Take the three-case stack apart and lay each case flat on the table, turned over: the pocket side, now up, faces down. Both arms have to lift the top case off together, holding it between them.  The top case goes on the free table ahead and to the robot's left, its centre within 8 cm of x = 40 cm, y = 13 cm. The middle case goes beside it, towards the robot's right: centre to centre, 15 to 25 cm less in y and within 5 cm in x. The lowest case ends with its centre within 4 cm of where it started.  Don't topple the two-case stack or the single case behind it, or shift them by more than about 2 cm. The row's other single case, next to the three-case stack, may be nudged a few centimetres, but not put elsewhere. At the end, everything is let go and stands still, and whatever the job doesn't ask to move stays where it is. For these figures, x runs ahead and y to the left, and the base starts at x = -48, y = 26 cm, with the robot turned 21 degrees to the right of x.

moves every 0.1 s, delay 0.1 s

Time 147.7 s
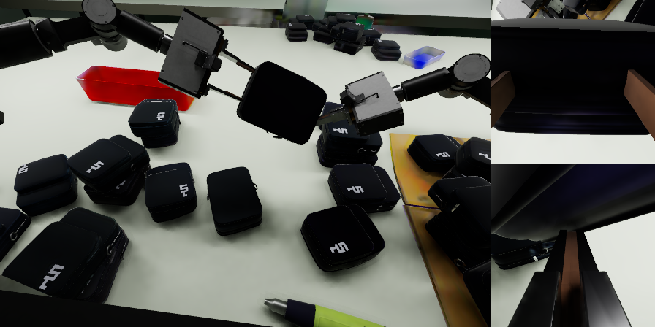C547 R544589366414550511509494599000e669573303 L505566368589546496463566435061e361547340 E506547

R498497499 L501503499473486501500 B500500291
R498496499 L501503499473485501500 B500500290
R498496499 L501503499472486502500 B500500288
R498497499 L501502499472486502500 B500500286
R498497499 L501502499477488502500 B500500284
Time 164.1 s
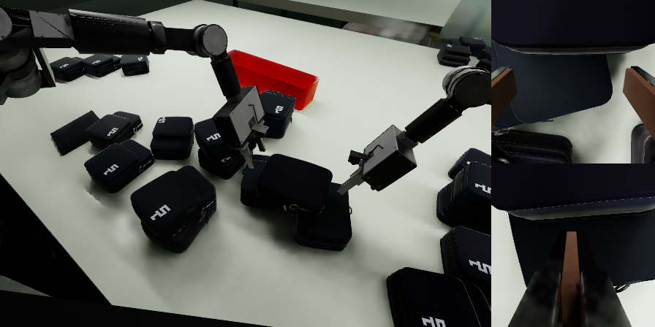C547 R555617334453588497543526587000e667552301 L506614359532594485456501410061e405531340 E506547

R501486500 L500486500
R500486500 L500486500
R500489500 L500490501
R500489500 L500490501
R500487500 L500487500
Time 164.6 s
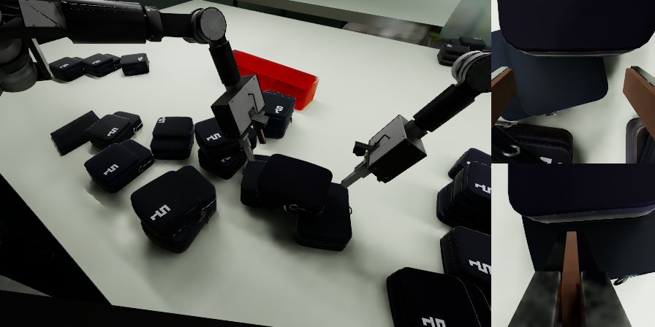C547 R556610333453588497543526587000e667548300 L506608359532594485456501410061e405527338 E506547

R500486501 L500485500
R500486501 L500486500
R500486500 L500486500
R500486500 L500486500
R500486501 L501486500
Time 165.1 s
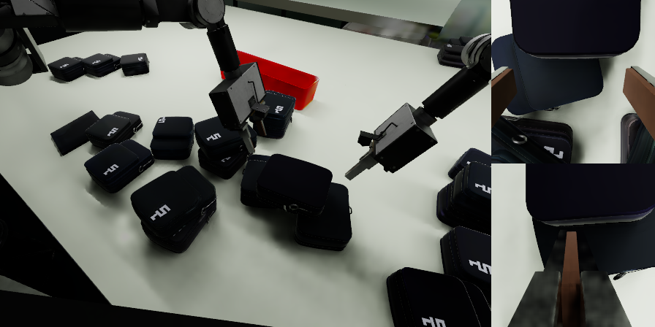C547 R556603333453588497543526587000e666544300 L506600359532594485456501410061e405524337 E506547

R500492501 L501492500
R499492500 L500491500
R500488500 L500487500
R500486500 L500486501
R500486500 L500486500
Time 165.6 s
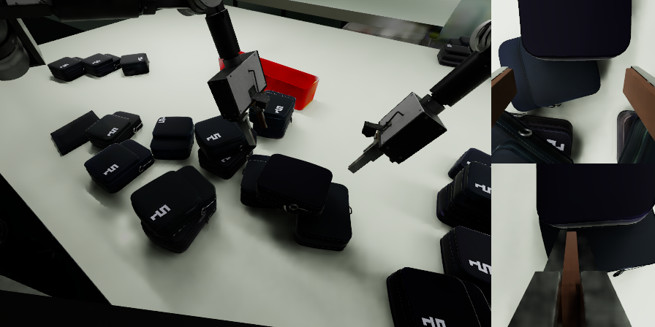C547 R556597334453588497543526586000e665541299 L506594359532594485456501410061e405522336 E506547

R500486500 L501486500
R499486500 L501486500
R499488500 L500488500
R500488501 L500488500
R500486501 L500487500
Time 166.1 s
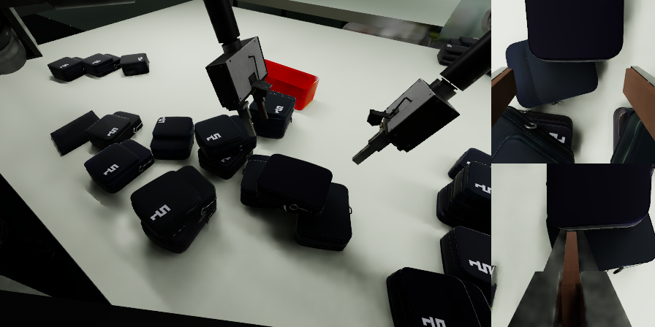C547 R556590333453588497543526586000e665538299 L506587359532594485456501410061e406519334 E506547

R500486500 L500486500
R500486500 L501486500
R500486500 L501486500
R500492500 L500492500
R500498500 L500498500
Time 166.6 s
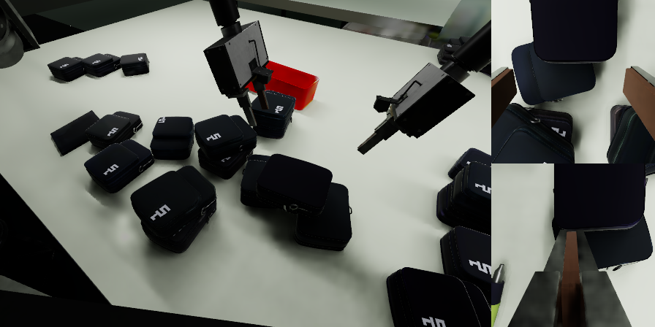C547 R556583333453588497543526587000e664535298 L506580359532594485456501410061e407517333 E506547

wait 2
B498500494
B497499489
B495499484
B493499480
B492498479
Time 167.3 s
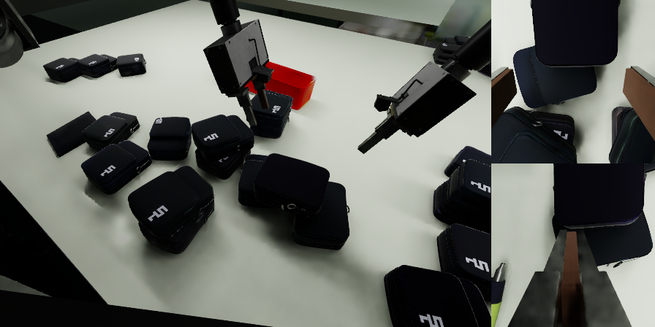C547 R556582333453588498544526586000e664534297 L506580359532594485455501410061e408516333 E506547

B492498478
B491498478
B491498478
B491498478
B491498478
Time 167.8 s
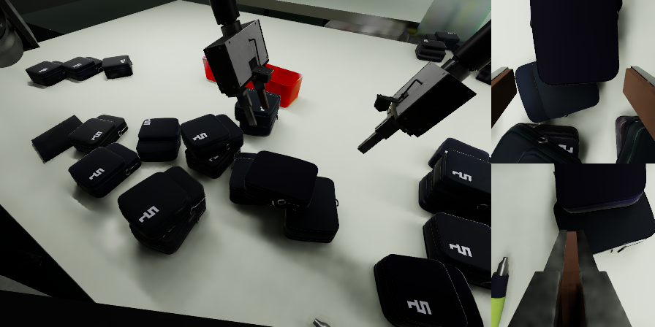C547 R557581338453588497544526586000e665533302 L508578363532594485455501410061e409514337 E506547

B492498478
B492498478
B492498478
B491499478
B491498478
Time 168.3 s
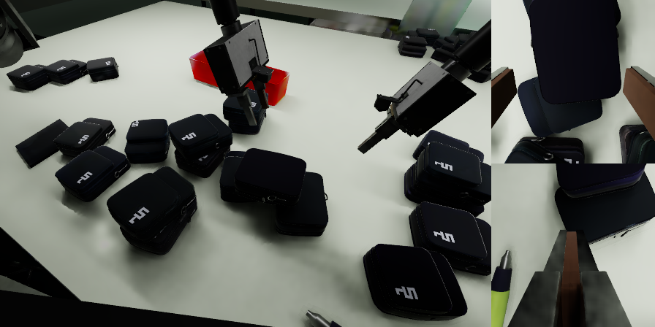C547 R560584336453588498544526586000e668536301 L510581362532594485455501411061e411518336 E506547

B491498478
B491498478
B491498478
B491498478
B492498478
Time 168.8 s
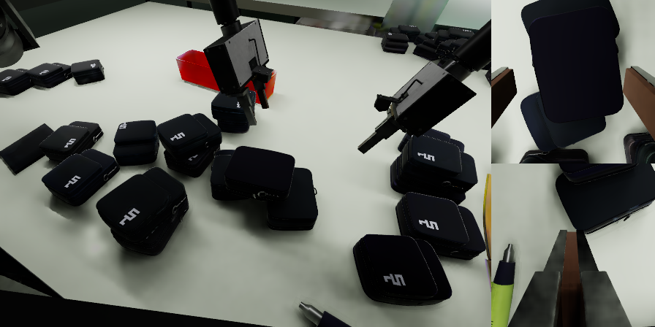C547 R558583331453588498544526586000e666535295 L509581357532594485455501411061e410517331 E506547

B492498478
B492498478
B491498478
B491498478
B491498478
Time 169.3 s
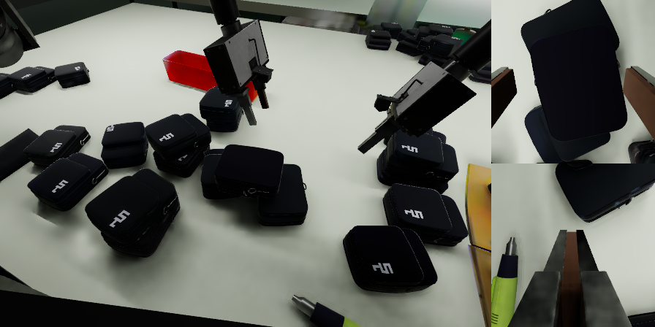C548 R557584333453588497543526587000e665536299 L507581358532594485456501410061e408518331 E506547

B492498478
B492498478
B492498478
B491498478
B491498478
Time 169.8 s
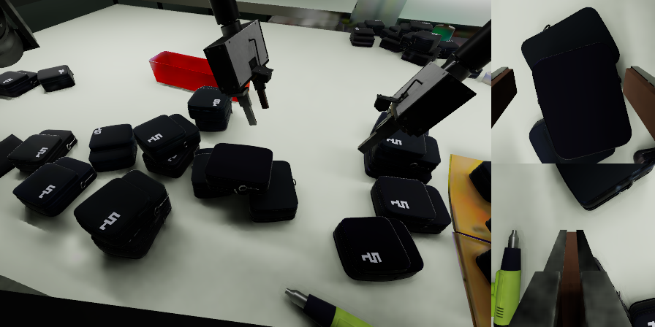C547 R556583332453588498544526586000e664535296 L506580358532594485455501411061e407517332 E506547

B491497478
B492497478
B492497478
B492498478
B491498478
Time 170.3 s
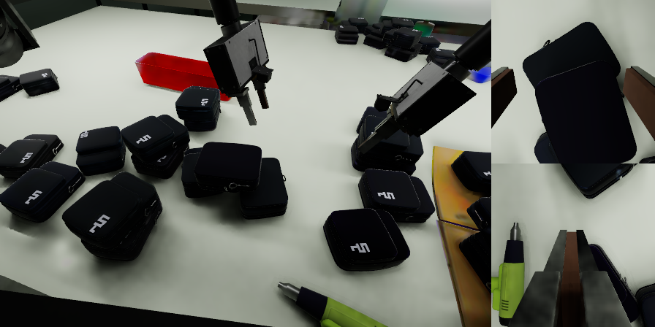C547 R558582335453588498544526586000e666534299 L508579361532594485455501411061e409516335 E506547

B491498478
B491497478
B492497478
B492497478
B492498478
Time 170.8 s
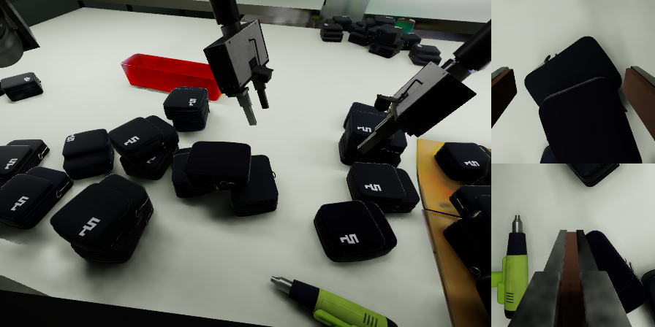C547 R559583336453588497543526587000e667535301 L509580361532594485456501410061e410517334 E506547

B492498478
B492498478
B492497478
B491497478
B491497478
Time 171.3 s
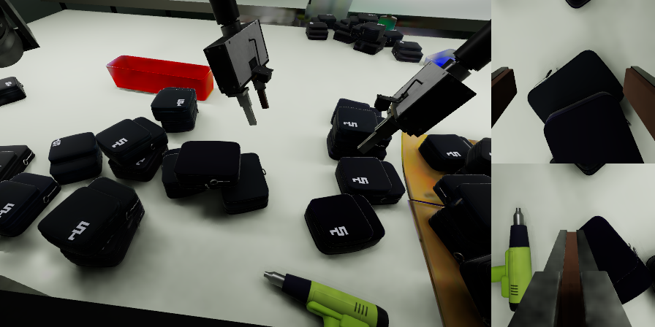C547 R559582334453588498544526586000e666534298 L509580360532594485455501411061e410516334 E506547

B491497478
B492497478
B492497478
B492498478
B492498478
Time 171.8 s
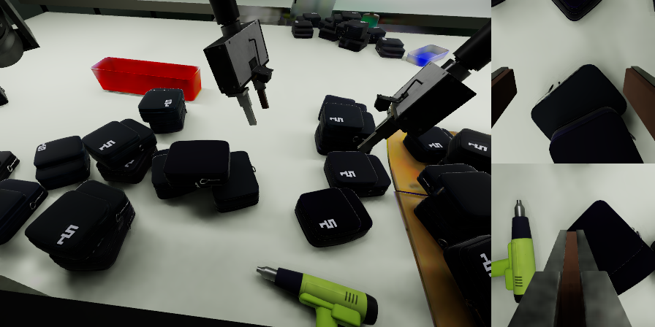C547 R557580335453588497544526586000e665532300 L508578361532594485455501410061e409514335 E506547

B492498478
B492497478
B492497478
B492497478
B492497478
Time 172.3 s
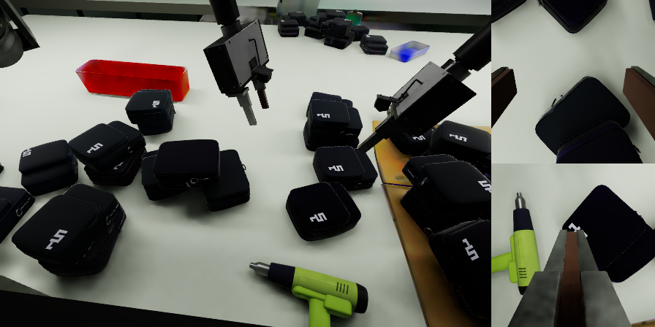C548 R561581334453588498544526586000e668533298 L511579360532594485455501411061e412515334 E506547

B492497478
B491497478
B491497478
B491497478
B492497478
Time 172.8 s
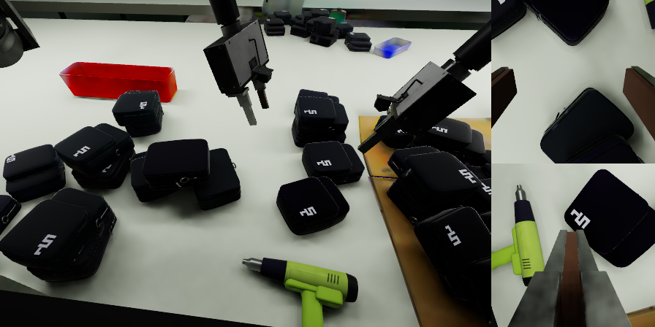C548 R559583334453588497543526586000e667535299 L509580360532594485456501410061e411517333 E506547

B492497478
B492497478
B492497478
B492497478
B492497478
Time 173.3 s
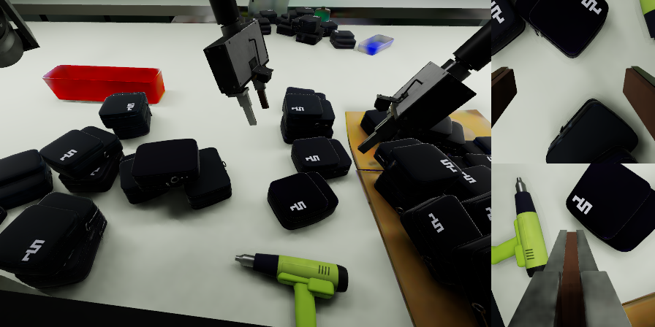C547 R559585338453588498544526586000e667537301 L510582364531594485455501411061e411519339 E506547

B492497478
B492497478
B492497478
B492497478
B492497478
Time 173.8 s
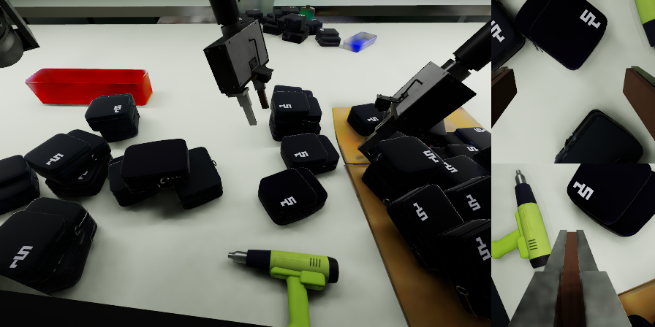C547 R560580333453588498544526586000e667532297 L510578359532594485455501411061e411514333 E506547

B492497478
B492497478
B494497489
B496497500
B497498509
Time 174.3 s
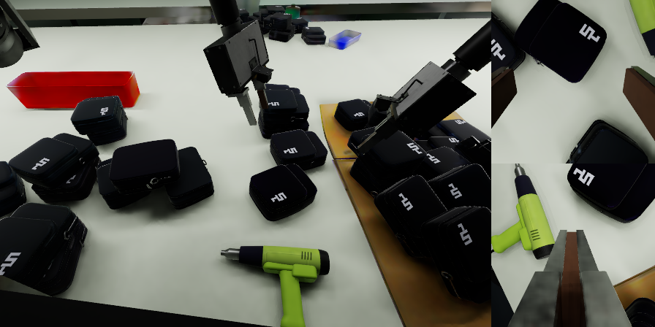C549 R557584330453588497544526586000e665536296 L507581356532594485456501410061e408518330 E506547

B498498510
B498498508
hold
hold
hold
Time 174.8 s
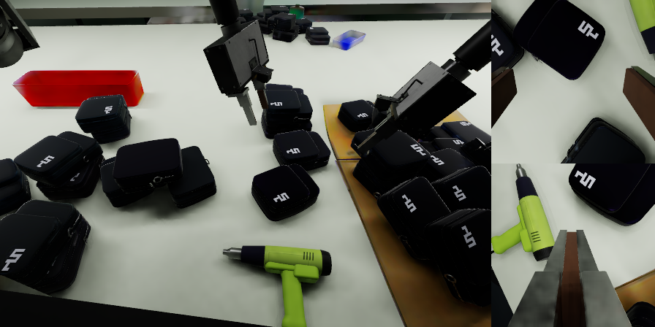C549 R557584331453588497543526586000e665536295 L507581356532594485456501410061e408518330 E506547

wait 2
Le502499499
L500500500501502500500e501499499
L499501500502503500500e501501500
L499502500502504500500e501501500
L499503500502506500500e501501500
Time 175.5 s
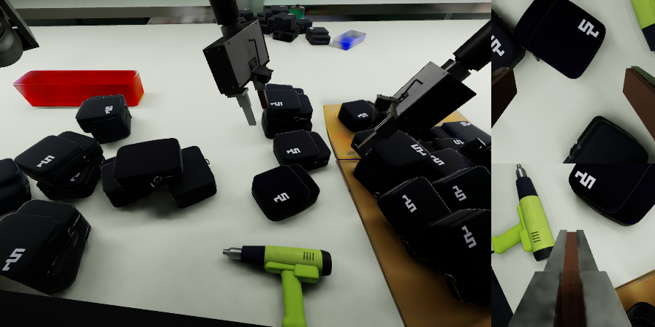C549 R557584330453588497543526586000e665536295 L507582356531594486453502412061e408518330 E506547

L499504500503507500500e501501500
L499505501504508500500e500501500
L499505500504510499500e499501501
L498506500504511499500e499501501
L498506500505512500500e499501501
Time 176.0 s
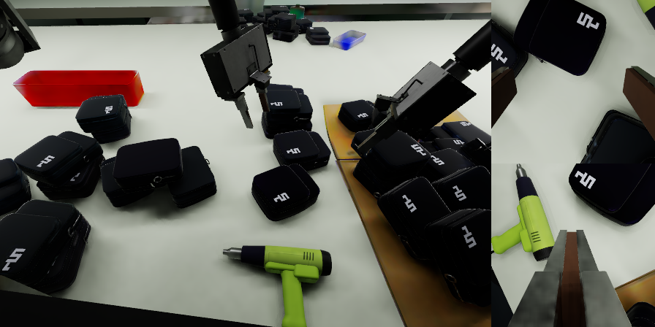C549 R557584330453588497543526586000e665536295 L506584356530595487440508420061e408518330 E506547

L498507500505514500500e499501501
L498507499505515499500e498501501
L497508500506515499500e497501501
L497508500507516499500e497501501
L497508500507518499500e498501501
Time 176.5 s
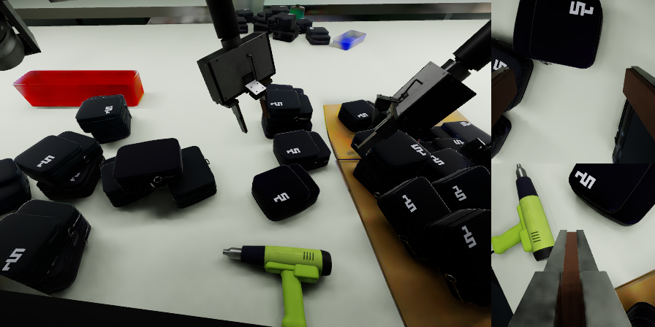C549 R557584330453588497543526586000e665536295 L505588356528595489421516441061e407519331 E506547

L497509500507519500500e499502501
L497510500507519500500e499502501
L498509499507520499500e498502501
L497509499507521499500e497502502
L497510499508522500500e498503502
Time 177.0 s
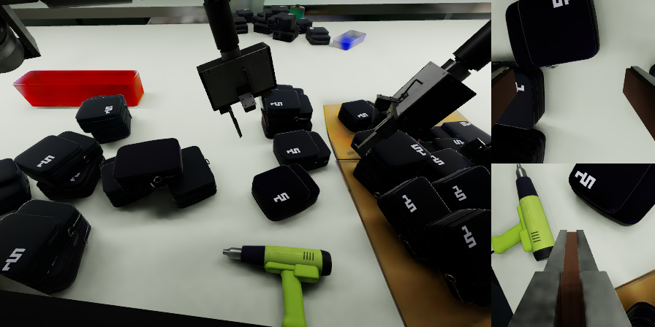C549 R557584330453588497543526586000e665536295 L503593356526596493406524476061e406520332 E506547

L497510499508523500500e498502502
L497510499508524500500e498502501
L497510500508524500500e497502502
L497509499508525500500e497503502
L497509499509526500500e496502502
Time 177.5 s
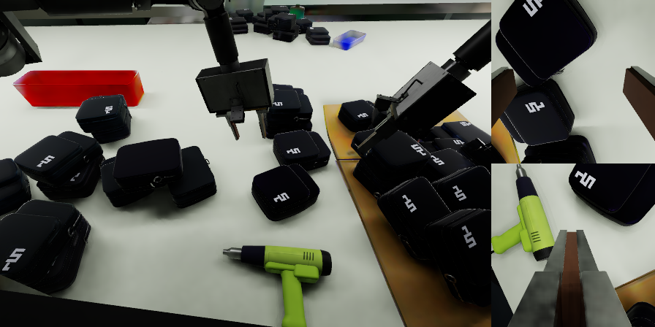C549 R557584330453588497543526586000e665536295 L502598356524597497407524528061e404522333 E506547

L497510499509526500500e497502501
L497510498509527501500e497502502
L498510498509527501500e497503502
L498509498509528501500e497503502
L498509498509528501500e496503502
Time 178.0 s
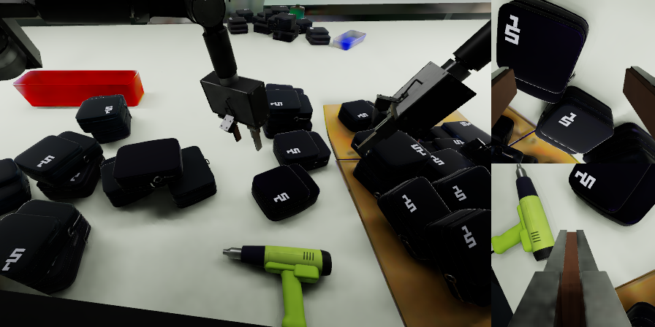C549 R557584330453588497543526586000e665536295 L501603355523597502430515570061e402523333 E506547

L498509498508528501500e496503502
L498509498509529501500e496502501
L498509498509529501500e496502501
L498508497509529502500e497503502
L499508497509529502500e497503502
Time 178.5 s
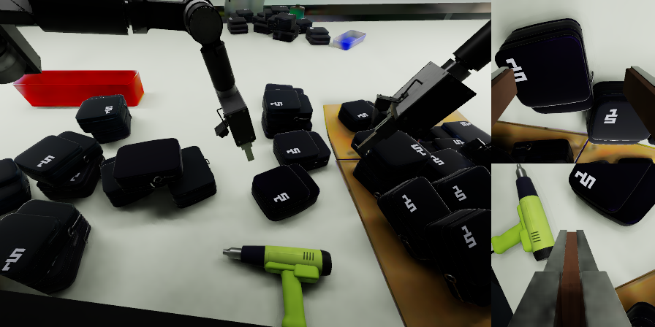C549 R557584330453588497543526586000e665536295 L500607355523597506478499598061e400524334 E506547

L500508497509529501500e496503502
L499507497509529502500e496503502
L499507497510529502500e497503501
L500507496510529502500e496502501
L500506496509529502500e497503501
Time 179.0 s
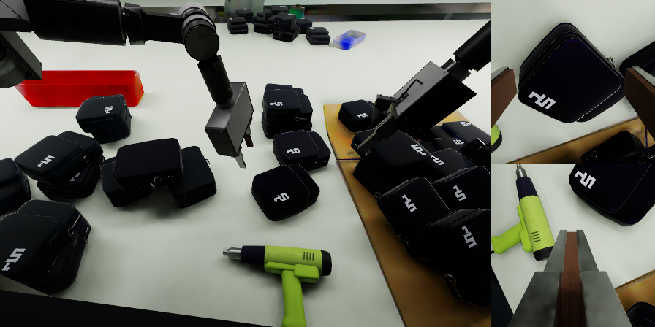C549 R557584330453588497543526586000e665536295 L500611353524596511533481593061e399526335 E506547

L500506496509528502500e497503502
L500506496510528503500e497503501
L500506496510528503500e498503501
L501505496509527502500e497503501
L501505496509527503500e497503501
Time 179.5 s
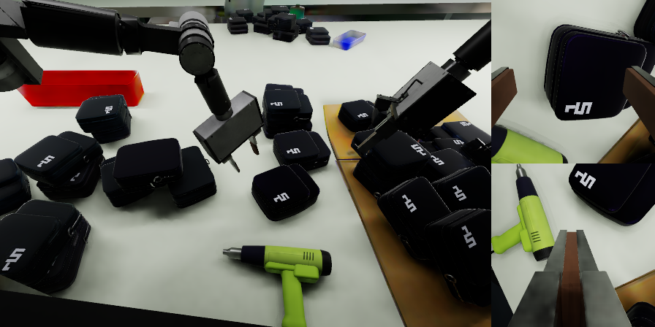C549 R557584330453588497543526586000e665536295 L500614351527595515576470558061e397528336 E506547

L501505495510527503500e497503501
L501504495510526502500e496502501
L501504495509525503500e496502501
L501504495509525503500e498503501
L501503495509525503500e497503501
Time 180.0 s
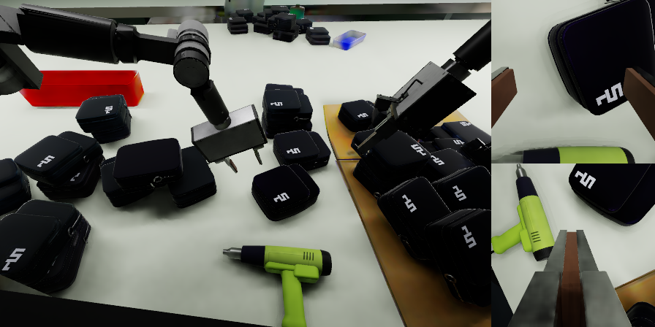C549 R557584330453588497543526586000e665536295 L501616349531594518594468508061e395529337 E506547

L501503495509523503500e497502501
L502503494509522502500e497502501
L502503494509522502500e497502501
L501502495508521502500e497502501
L501502495508520503500e497502501
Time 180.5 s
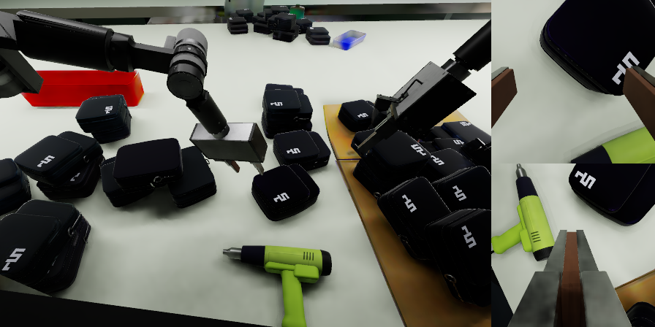C549 R557584330453588497543526586000e665536295 L502618346535592520589474462061e394531337 E506547

L501502495508519503500e499502501
L502502495508518502500e498502501
L501502496507517502500e497501501
L501501496507516502500e498501500
L501501496507514501500e498501500
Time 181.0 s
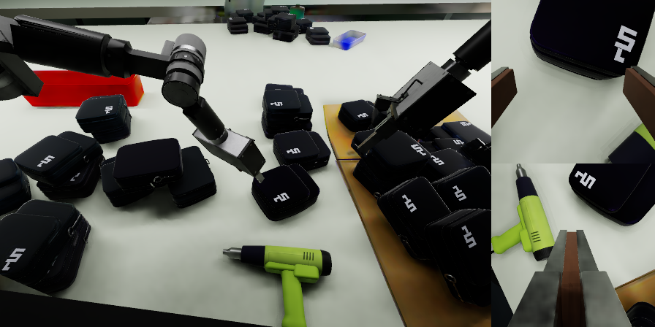C549 R557584330453588497543526586000e665536295 L503618344538590521571486431061e393532338 E506547

L501501495506513501500e498502501
L501501496505512502500e499502501
L501501497505511502500e499501500
L501501497505510501500e499500500
L500501497504508501500e499500500
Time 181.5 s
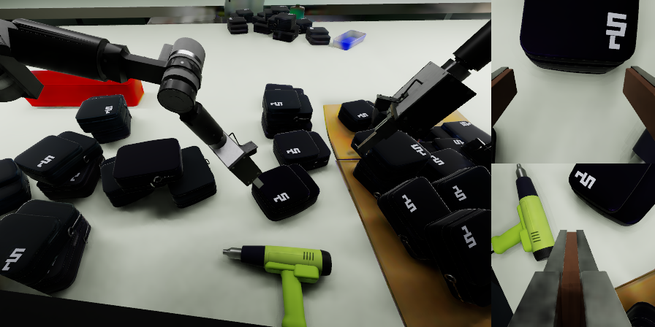C549 R557584330453588497543526586000e665536295 L504618342541589521554495416061e392533338 E506547

L500501498503507501500e499501500
L500501498502505501500e499501500
L500501498501503501500e500500500
L500500499501503500500e500500500
Le499500500
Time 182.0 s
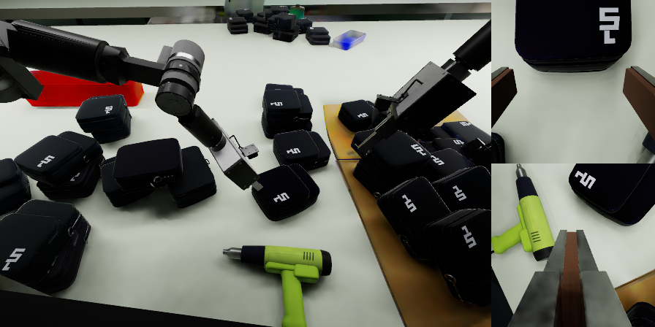C549 R557584330453588497543526586000e665536295 L504619341542588521546500411061e391533338 E506547

hold
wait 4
R499500502e497499502
R499502505501498499500e495500503
R499505509502495499500e493502506
R498507514502492500500e492504507
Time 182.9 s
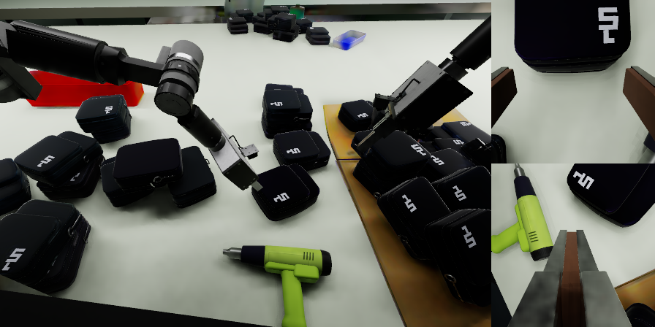C549 R557585332454589497542524588000e663536296 L504619341542588521545500411061e391533338 E506547

R498510518503491499500e489506509
R498512521504490499500e487507510
R497514523504488499500e486508511
R498517524505486499500e484509512
R498520524505485499500e484510512
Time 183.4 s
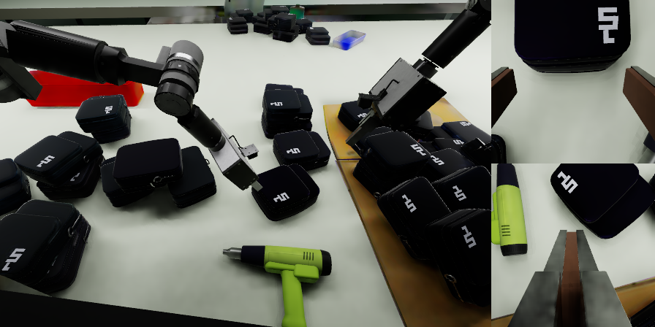C549 R556591343456590495523517596000e657539302 L504619341542588521545500411061e391533338 E506547

R499522525504485499500e482511512
R499523524505484499500e481512512
R499524523505484499500e481512512
R499525522504484499500e480512511
R500525520503484499500e480512511
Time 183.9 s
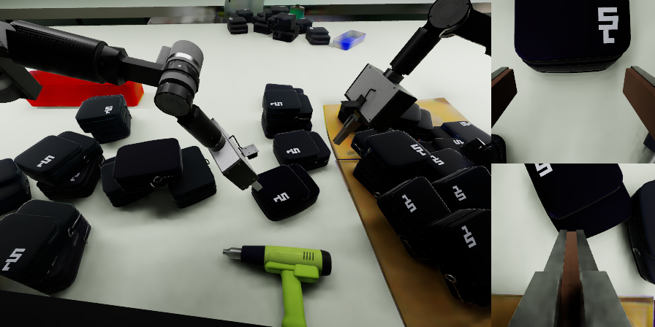C549 R556603356460591490493507599000e647545308 L504619341542588521545500411061e391533338 E506547

R500525517503485500500e481512509
R500524515503486500500e483512508
R501522513503486499500e484511507
R501520510503488500500e485510506
R501517508502490500500e488509505
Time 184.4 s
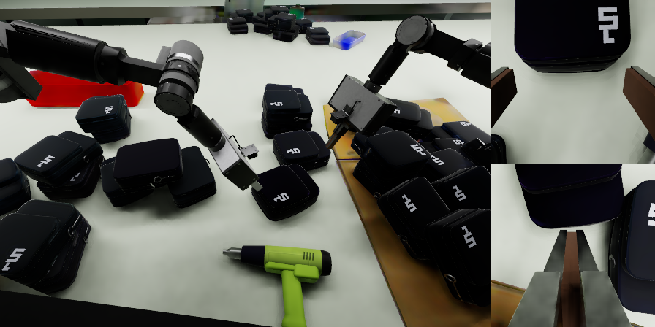C549 R556615365465592486466501594000e638551313 L504619341542588521545500411061e391533338 E506547

R501514507501492500500e488507504
R500510505501494500500e491505503
R500506502500496500500e495503502
R500503500e498501501
hold
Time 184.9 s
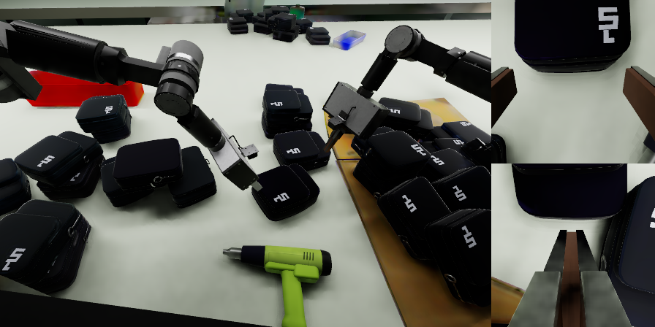C549 R557620368466593483455500589000e634554314 L504619341542588521545500411061e391533338 E506547

hold
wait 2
R498505499 L501506501
R495510498 L502511502
R496510498 L502510501
R497510498 L502510501
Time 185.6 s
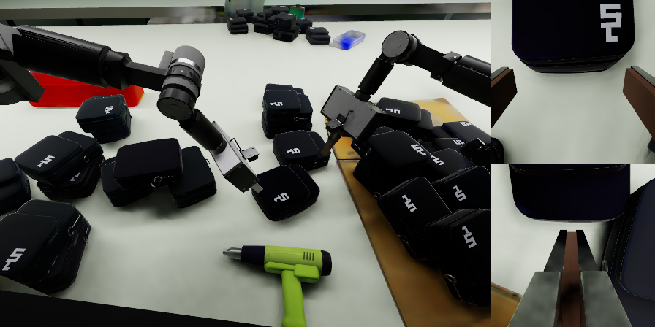C549 R556623367466593483455500589000e633555315 L504621341542588521544500410061e392534339 E506547

R496512498 L501512502
R496514498 L501513502
R496514498 L502514502
R497512499500501500500 L502513501
R498513499 L501513500
